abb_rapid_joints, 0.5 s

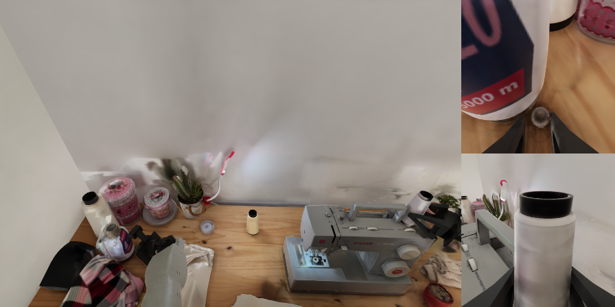R joints -4 -68 23 75 -71 22 56, 584 -486 334, 64 77 -2, 77 -64 -1, 45. L joints 18 -3 13 -53 22 1 -53, 637 421 20, 32 75 -58, 92 -39 0, 24. Torso joints -150. Base. Camera 153 62 877, 79 0 -61, 1 -100 1
T_ROB_R: MoveAbsJ [-4.2,-68.3,23.3,75.1,-71.4,21.7,55.8], vmax, fine, tool0;
T_ROB_R: g_MoveTo 44.7;
T_ROB_L: MoveAbsJ [17.8,-3.3,12.9,-53.4,22.3,0.6,-52.9], vmax, fine, tool0;
T_ROB_L: g_MoveTo 23.7;
Set_torso [-150.0];
Set_base [0.0,0.0,0.0];

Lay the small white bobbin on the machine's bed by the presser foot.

T_ROB_R: MoveAbsJ [-4.3,-68.1,23.4,75.0,-71.2,21.8,55.8], vmax, fine, tool0;
T_ROB_R: g_MoveTo 30.0;
T_ROB_L: MoveAbsJ [18.8,-2.7,13.0,-51.1,22.2,-0.1,-52.0], vmax, fine, tool0;
T_ROB_L: g_MoveTo 23.3;
